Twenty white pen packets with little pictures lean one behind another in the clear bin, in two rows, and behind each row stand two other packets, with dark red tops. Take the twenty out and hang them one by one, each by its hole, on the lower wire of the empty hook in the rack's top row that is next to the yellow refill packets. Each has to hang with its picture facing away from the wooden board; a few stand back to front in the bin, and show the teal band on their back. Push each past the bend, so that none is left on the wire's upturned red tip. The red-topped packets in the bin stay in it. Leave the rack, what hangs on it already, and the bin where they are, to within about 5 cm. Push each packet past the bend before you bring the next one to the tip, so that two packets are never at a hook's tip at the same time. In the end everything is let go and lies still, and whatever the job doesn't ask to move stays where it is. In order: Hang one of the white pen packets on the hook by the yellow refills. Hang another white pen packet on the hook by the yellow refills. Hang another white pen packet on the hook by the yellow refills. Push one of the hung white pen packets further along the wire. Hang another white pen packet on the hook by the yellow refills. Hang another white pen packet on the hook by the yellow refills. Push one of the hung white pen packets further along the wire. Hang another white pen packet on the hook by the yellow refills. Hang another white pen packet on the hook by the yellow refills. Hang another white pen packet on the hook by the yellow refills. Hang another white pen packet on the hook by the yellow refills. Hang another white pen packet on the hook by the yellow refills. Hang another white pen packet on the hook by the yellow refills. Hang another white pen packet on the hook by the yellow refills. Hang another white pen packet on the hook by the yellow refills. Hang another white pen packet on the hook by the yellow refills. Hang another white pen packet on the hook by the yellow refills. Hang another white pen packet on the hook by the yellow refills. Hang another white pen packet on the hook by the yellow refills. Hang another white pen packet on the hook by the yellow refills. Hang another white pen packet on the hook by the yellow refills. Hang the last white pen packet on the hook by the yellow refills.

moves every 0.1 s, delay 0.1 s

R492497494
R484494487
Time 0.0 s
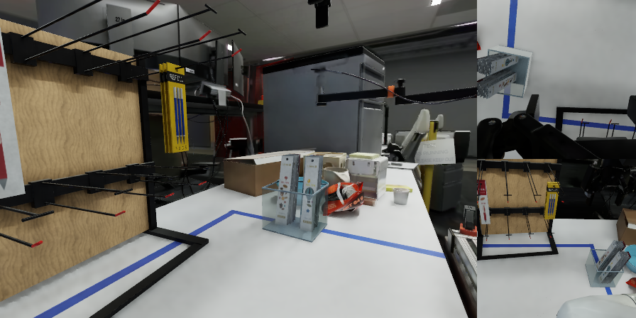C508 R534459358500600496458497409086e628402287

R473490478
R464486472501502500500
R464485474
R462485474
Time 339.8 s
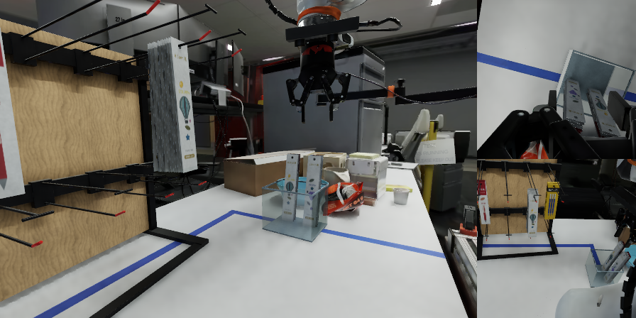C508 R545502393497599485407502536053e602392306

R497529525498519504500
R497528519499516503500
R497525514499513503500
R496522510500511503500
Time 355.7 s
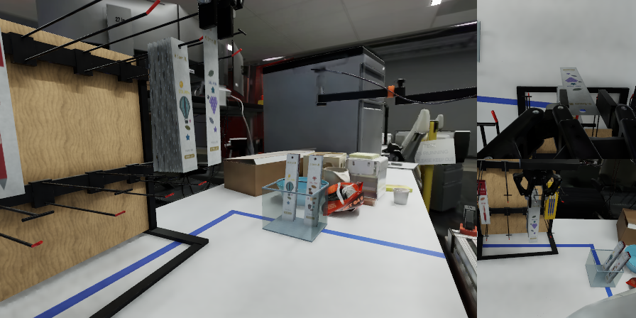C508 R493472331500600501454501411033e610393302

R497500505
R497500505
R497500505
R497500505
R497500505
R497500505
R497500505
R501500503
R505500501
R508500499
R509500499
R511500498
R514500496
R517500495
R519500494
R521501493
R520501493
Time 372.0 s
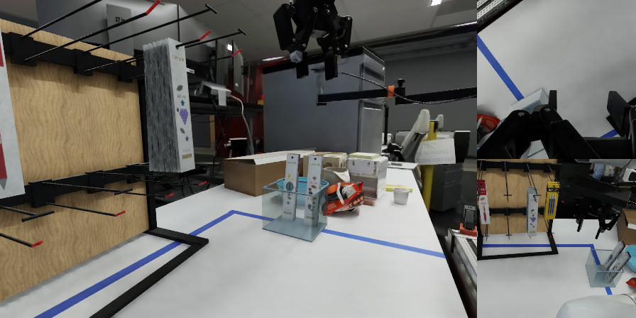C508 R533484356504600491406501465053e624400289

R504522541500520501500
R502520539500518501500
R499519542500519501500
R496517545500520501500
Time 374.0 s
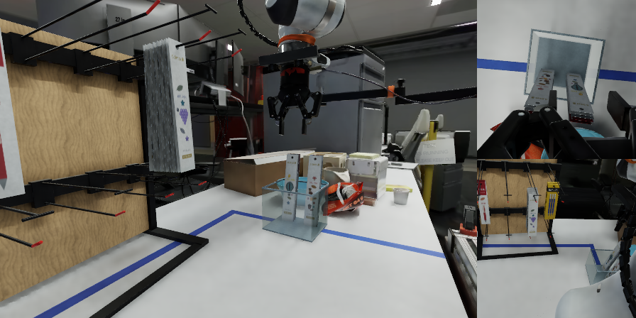C508 R534510409494599484414503550053e588392322

R495518510501508503500
R495514508501507503500
R496511507501507503500
R496510507502506503500
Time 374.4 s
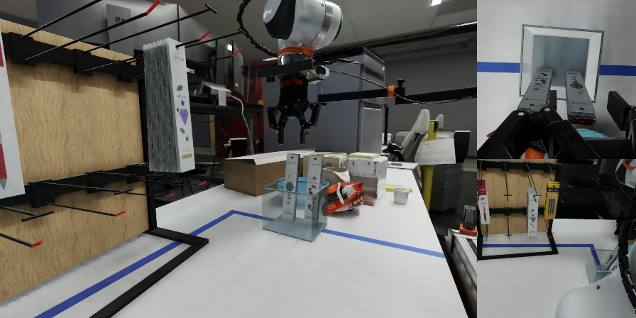C508 R534515411493598483416503554053e585393326

R496510507502506503500
R496511507502506503500
R497509505501506502500
R497507504501505502500
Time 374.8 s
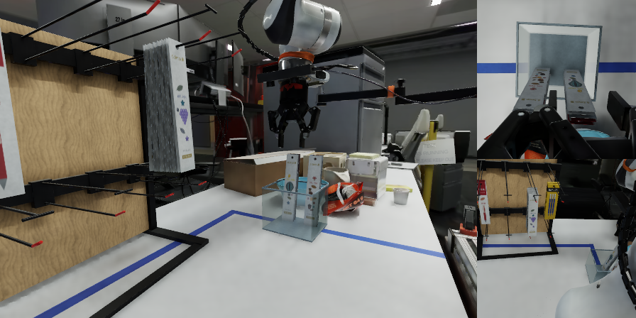C508 R534517412492598484418503557053e584394327

R496504503502504502500
R495502503502504503500
R495501503502503503500
R496501502502503503500
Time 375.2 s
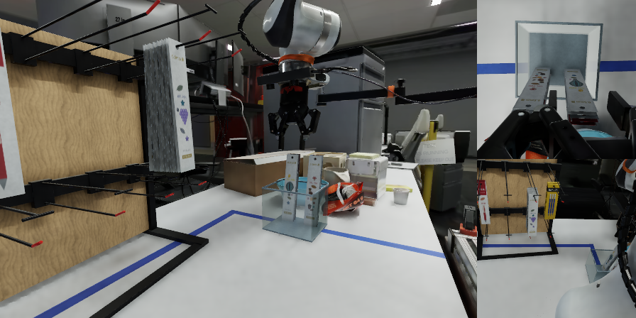C508 R534518412492598484418503558053e583394328

R497502501502502502500
R499502499
R500502497
R500502497
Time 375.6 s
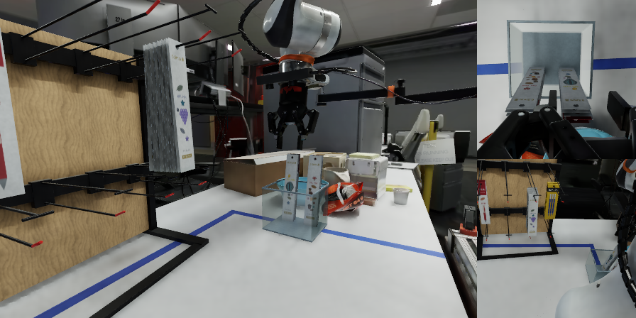C508 R534518414490598486420500559053e583394328

R500500497
R500499497
R499498498
R499498498
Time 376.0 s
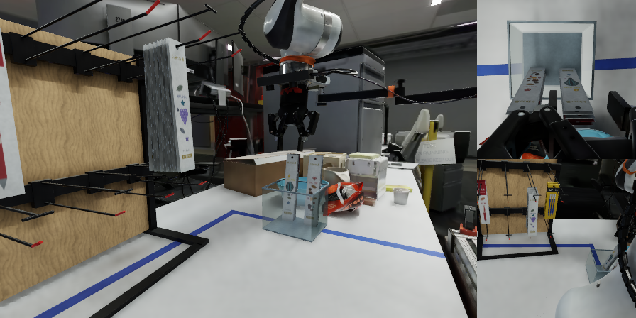C508 R534519413490598486420500560053e583394328

R500498499
R500498499
R501498499
R501498499
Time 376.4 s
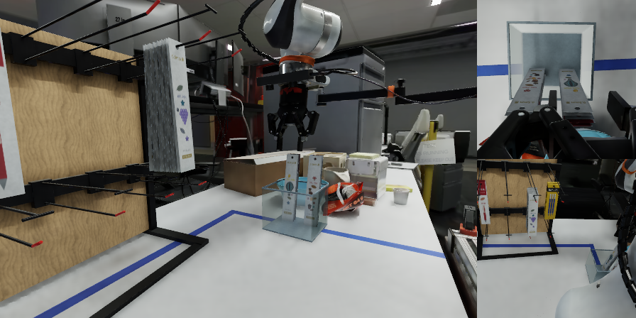C508 R533518413490598486420500559053e584394328

hold
hold
hold
hold
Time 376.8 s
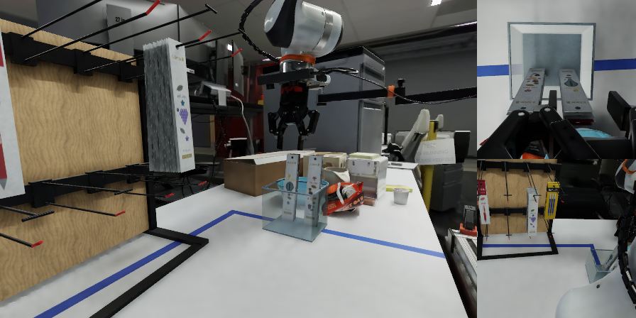C508 R534518413489598486420500559053e584394327

hold
R500506500
R501510500
R501513501
R500512502
R500512504
R500512506
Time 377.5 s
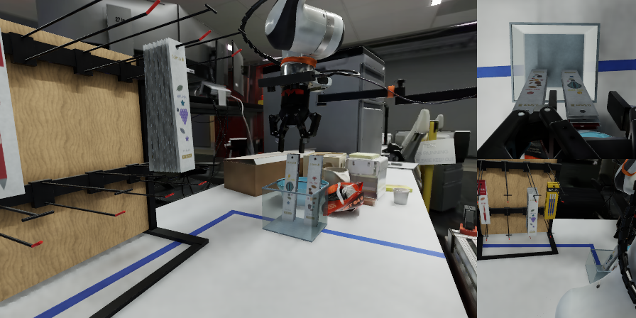C508 R534520412490598486420500560053e584394327

R500513507
R501514508
R501513508
R500511507
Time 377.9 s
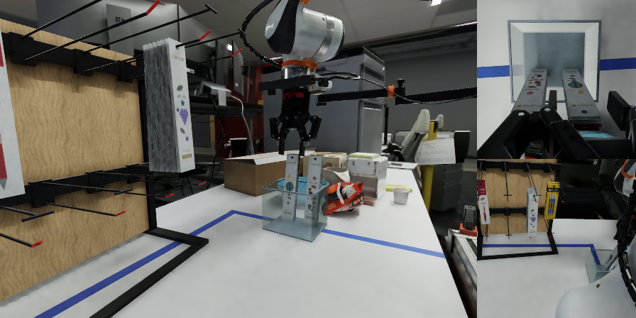C508 R535522412490598486420500561053e583394328

R500508506
R499506505
R499505505
R499504505
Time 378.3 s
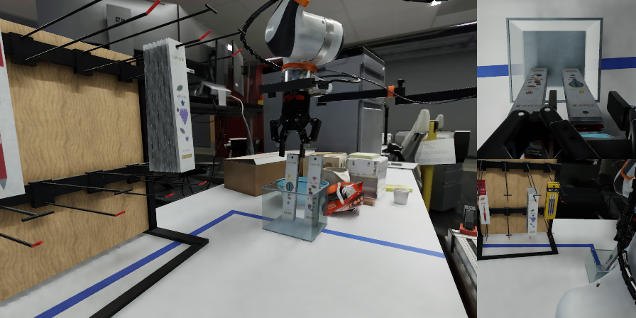C508 R535523413489598486420500560053e582395329

R499503505
R499502504
R499500504
R500499503
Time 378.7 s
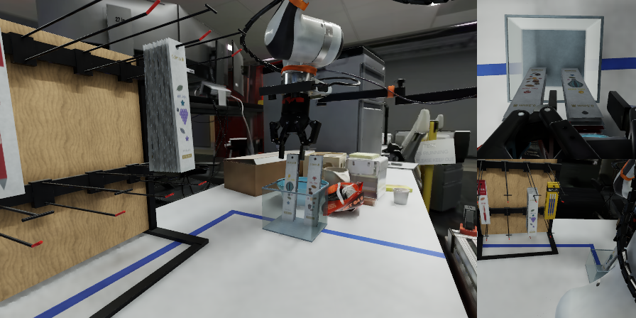C508 R535524413489598486419500559053e581395330

R500499502
hold
hold
hold
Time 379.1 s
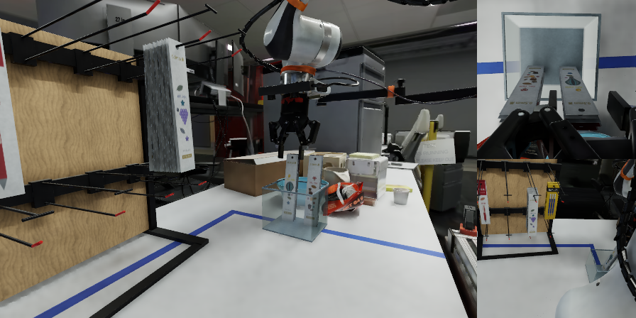C508 R535524414489598486420500559053e581395331

hold
hold
R500499498
R500499498
R500499498
R500499498
R500499498
R500499498
R500499498
R500499498
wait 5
R500500500500500500460
R500500499500500500460
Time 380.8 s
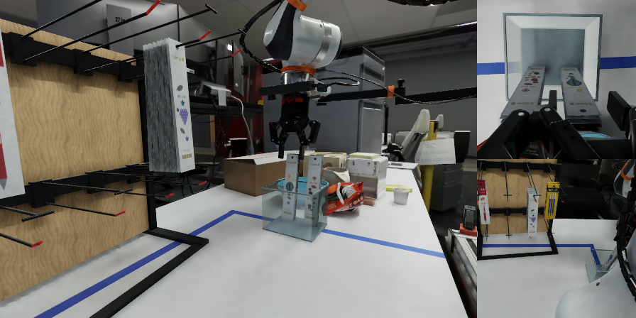C508 R535524414490598486419500559050e581395331

R500500499500500500460
R500500499500500500460
R501500499500500500467
R501500499500500500467
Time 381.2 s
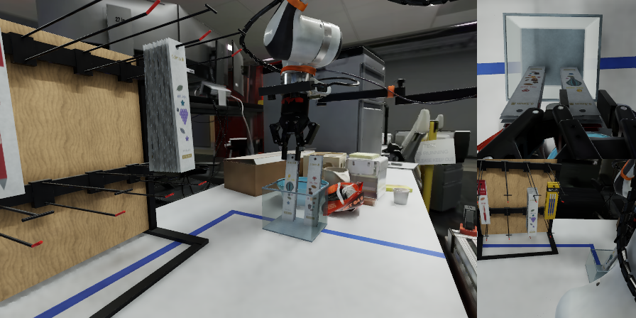C508 R535524414490598486419500559033e581395330

R501500499500500500467
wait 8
R500494499
R500488499
R499475499
R499463499
R501447501
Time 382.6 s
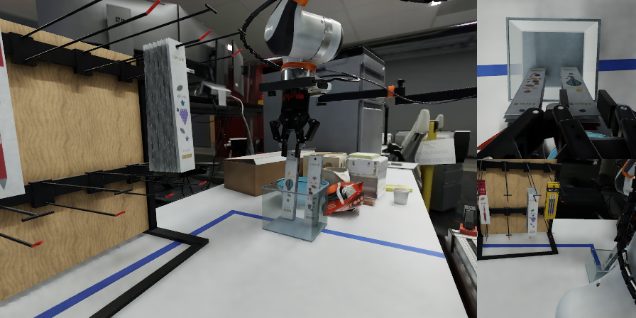C508 R534520413488598485419499559033e584394328

R502435504
R503429503501500498490
R504427502502499498490
R506438495502491497490
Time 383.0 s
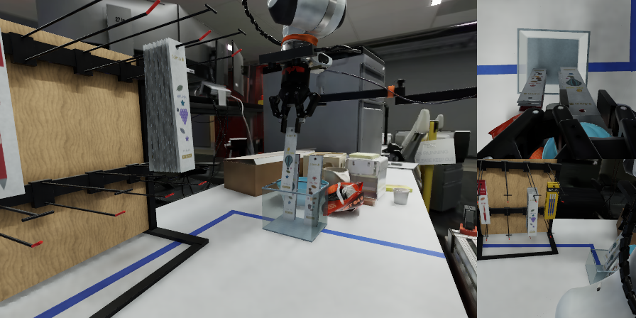C508 R534503412488598485418499557033e589392322

R506450488503484496490
R506464479503479496490
R505473473504476496490
R505481467504474497490
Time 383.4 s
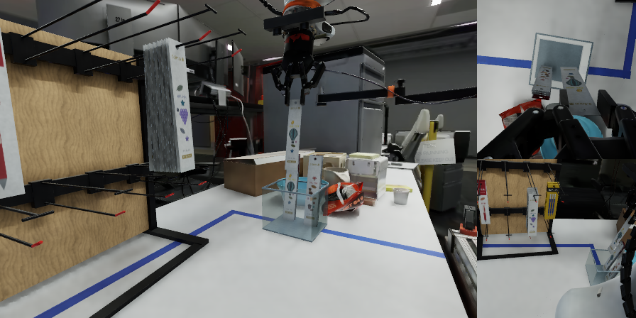C508 R536487407491598485410499544033e596391314

R506486462504473498490
R507490457504473498490
R508492456505473499490
R506492455505473499490
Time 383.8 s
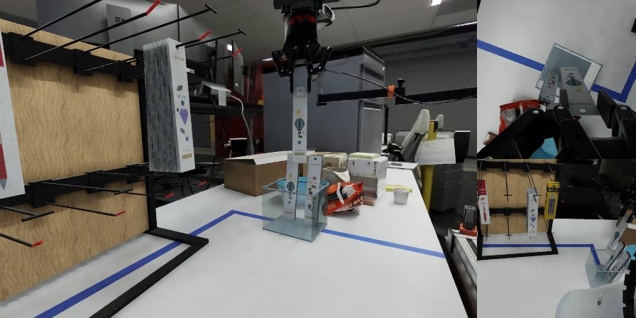C508 R537481394497599485401500516033e603392305

R504492455505473500490
R500492456505473500490
R497492457505473500490
R493493458505473500490
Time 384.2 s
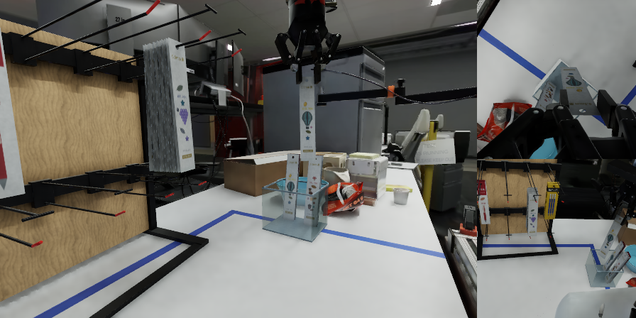C508 R537478380501599488401499489033e612394297

R490493459505472500490
R487494460505472501490
R484494462505473501490
R481494464505473501490
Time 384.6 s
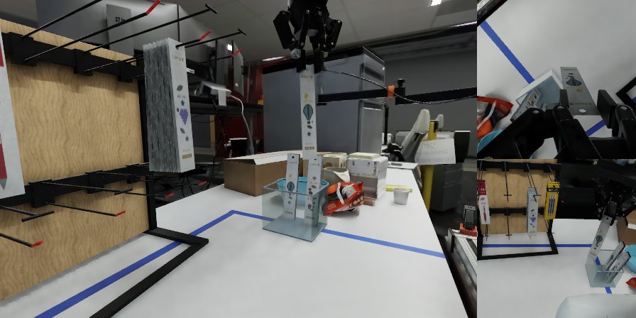C508 R533475367502600491408499462033e619397292

R478494466505473501490
R475494467505473502490
R473494468504473502490
R471495468503472502490
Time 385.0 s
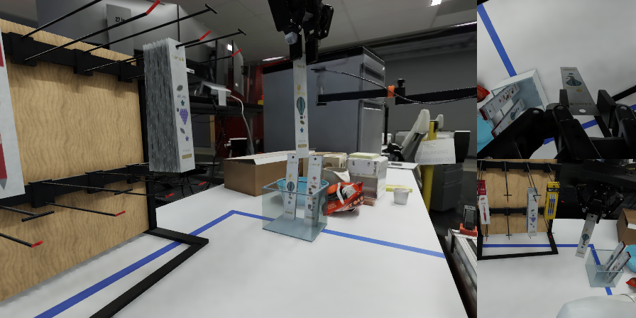C508 R526473356503600496421500438033e624399292

R470495467503472502490
R468496467502473503490
R466495466502473504490
R464495465501479504490
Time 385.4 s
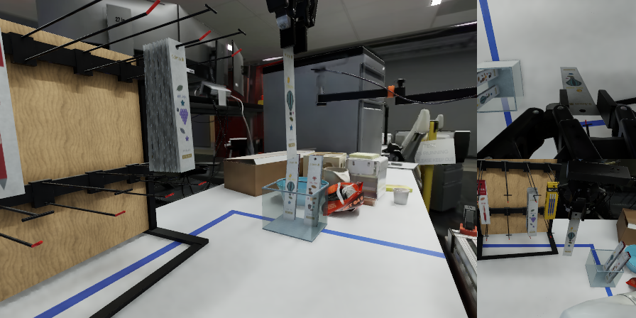C508 R520472345504600499441501419033e626399294

R462496466501485504490
R462496469501490504490
R468496480500494504490
R466498487500497503490
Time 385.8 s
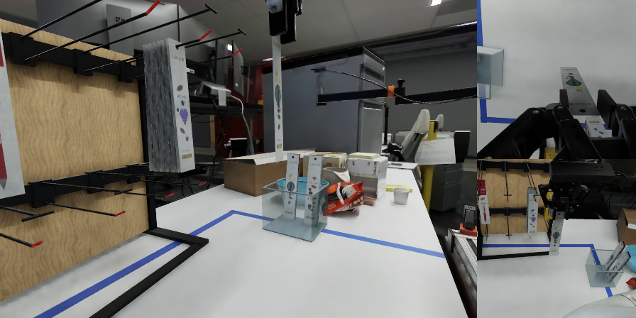C508 R515472336502600500452502412033e626399296

R465499493
R463499494
R464500494
R466500494
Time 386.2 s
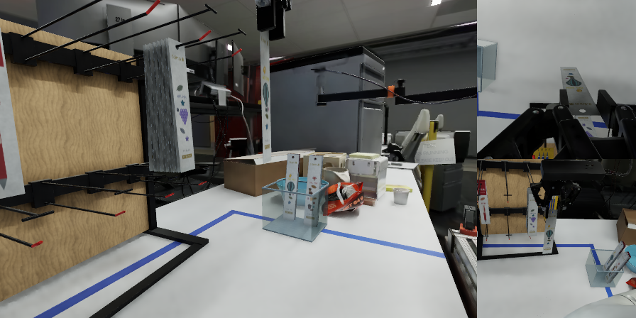C508 R510472333502600501454502411033e624398297

R468499494
R470499495
R471498495
R471499495
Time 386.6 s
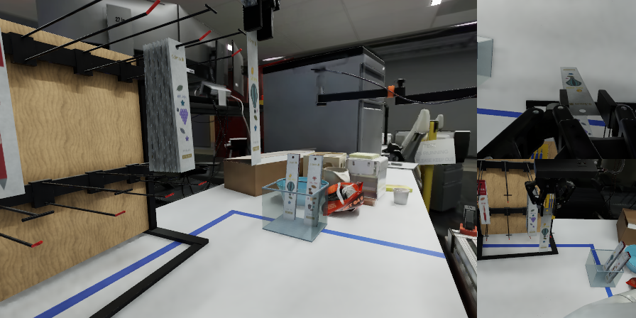C508 R506472332502600501455502411033e620396298

R473499495499501502490
R476499496
R478499497499502503490
R480499498499502503490
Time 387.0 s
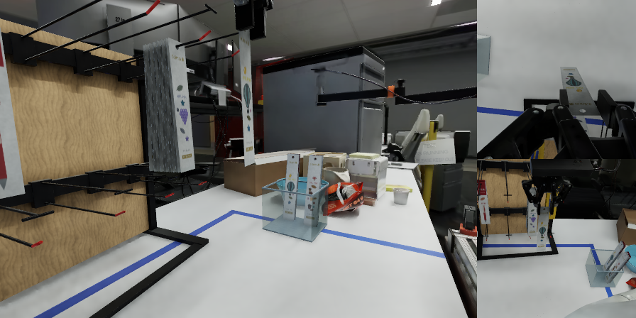C508 R504472331502600501455502411033e618395299

R481499498499502503490
R484499498
R489500499
R494500500
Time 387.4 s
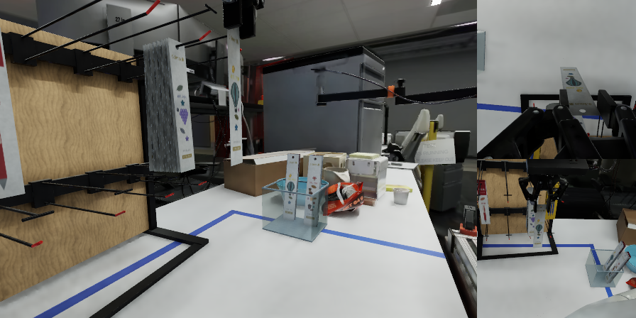C508 R500472330500600500454500411033e616395300

R498500501
hold
R502499501
R502499500
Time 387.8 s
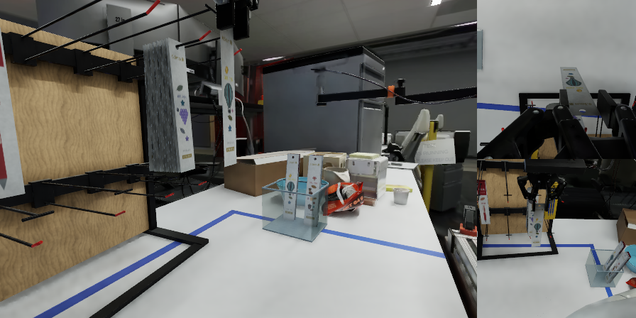C508 R498472331500600500453500412033e615394300

R502499499
R502500499
R502500499
R502500500
R502500500
R502500500
R502500500
R502500500
R502501500
R502501500
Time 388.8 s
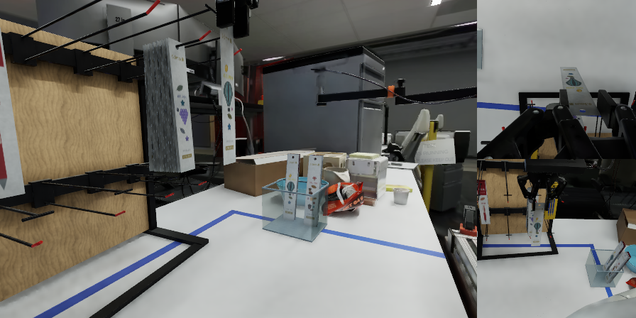C508 R498471331499600500453500412033e615394300

R502502500
R502502500
R502501500
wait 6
R497500501
R494500502
R490500503
R487500504
R487500504
R484499504
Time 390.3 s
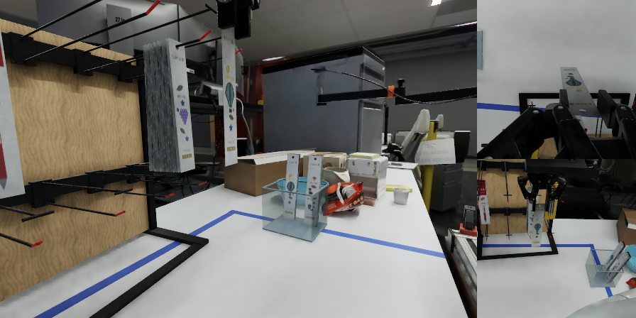C508 R499472331500600500453500412033e615394300

R482499505
R482498505
R481499505
R480499506
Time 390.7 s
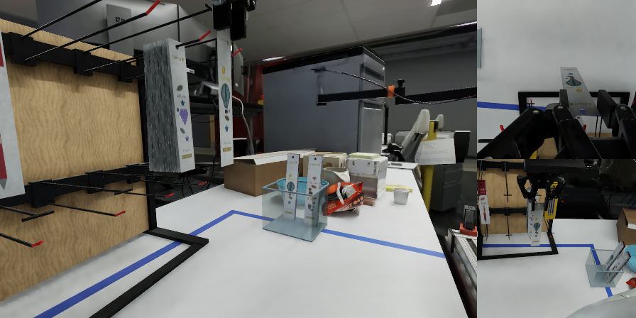C508 R497472331500600500453499412033e613394301

R482499506
R484498505
R486498505
R488498505
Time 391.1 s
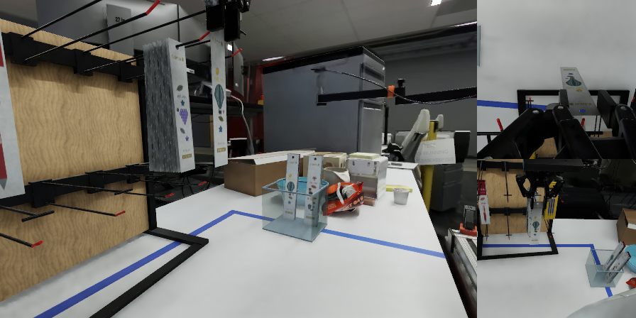C508 R495472331500600499453499412033e611393301

R489498504
R489499504
R491499504
R493500503
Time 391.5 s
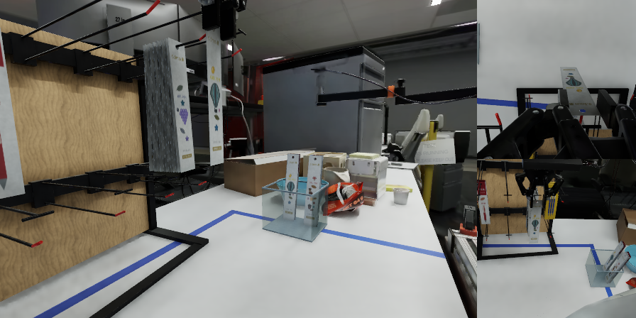C508 R493472332499600499453499412033e610393302

R496500503
R498499502
R500499501
R501498501
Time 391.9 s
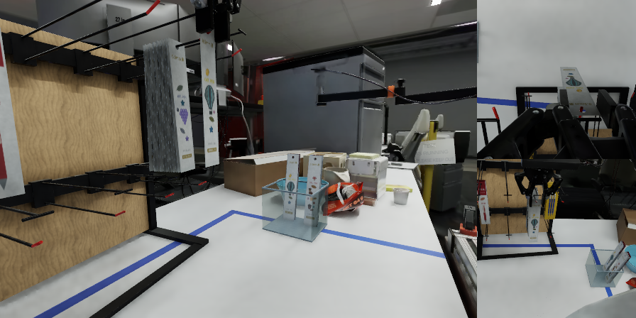C508 R492472332500600499453499412033e608392303

R502498501
R502498501
R502498501
R502498501
R502498501
R502498501
R502498501
R495502503
R489506506
R480507511
R472507515
R467506517
R464504517
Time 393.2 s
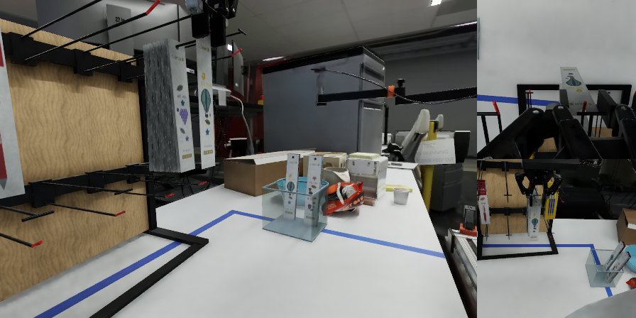C508 R490473334500600500453500412033e605392303

R470502513
R479502508
R486502504
R491502502
